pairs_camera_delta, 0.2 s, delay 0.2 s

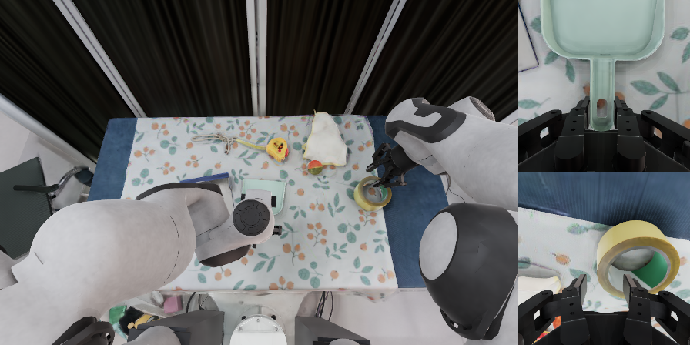R 354 10 851, -34 44 83, 17 90 -40, 42. L 1 174 833, 5 28 96, 100 7 -7, 23. Camera 871, -3 -40 -92

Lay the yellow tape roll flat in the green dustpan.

R: position x=+1 y=+10 z=+27 rotation rx=+0.5 ry=+0.0 rz=-0.1 grip=-40 | L: position x=+0 y=+0 z=+0 grip=-23
